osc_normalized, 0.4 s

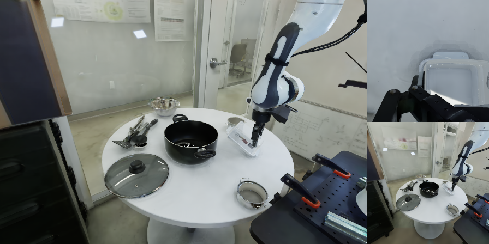R 437 -107 66, -4 -2 -100, -37 93 0, 80. Camera 45 569 520, 73 -51 -45, -56 -83 2

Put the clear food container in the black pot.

[0.003, -0.009, 0.195, 0.009, -0.006, -0.006, 0.11]
